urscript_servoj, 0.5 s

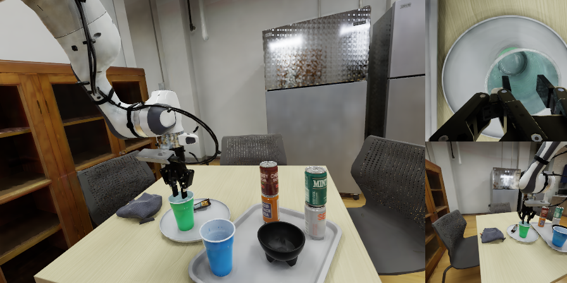R joints 9 24 -10 -122 5 144 9, 568 -6 137, -3 0 -100, 26 97 -1, 36. Camera -18 -347 464, 92 31 -23, 29 -95 -12
servoj([0.1640, 0.4183, -0.1749, -2.1267, 0.0937, 2.5161, 0.1549])
rq_move(149)

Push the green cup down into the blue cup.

servoj([0.1533, 0.4660, -0.1619, -2.1252, 0.1166, 2.5892, 0.1314])
rq_move(105)
